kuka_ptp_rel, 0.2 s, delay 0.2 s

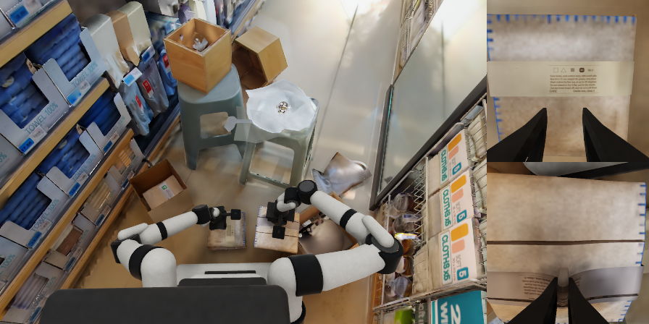R joints -62 71 -70 -117 -24 -42 -71, 304 -190 301, -14 2 -99, 20 98 -1, 9. L joints -34 36 -67 -103 -3 44 -44, 376 31 111, -1 -30 -95, -100 0 1, 31. Camera -99 -33 1359, 55 -2 -84, -3 -100 1

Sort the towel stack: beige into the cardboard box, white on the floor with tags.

R: PTP_REL {A1 0.49, A2 0.61, A3 0.85, A4 0.49, A5 -2.42, A6 -3.99, A7 1.82}
R: GRIP(0.0)
L: PTP_REL {A1 -0.06, A2 0.14, A3 0.05, A4 -0.07, A5 0.07, A6 -0.01, A7 -0.04}
L: GRIP(32.6)
